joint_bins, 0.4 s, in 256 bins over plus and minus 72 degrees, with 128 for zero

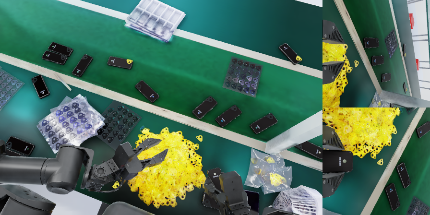R joints -47 -88 69 -157 -101 33 -47, 289 -164 105, 48 28 -83, 55 -83 4, 46. L joints -5 71 -49 -150 57 21 39, 324 52 108, 71 -49 -51, -57 -82 0, 35. Camera 152 -13 950, 35 13 -93, 35 -94 0

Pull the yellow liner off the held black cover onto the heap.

140 118 142 130 161 116 147 0 129 132 133 125 132 128 128 85
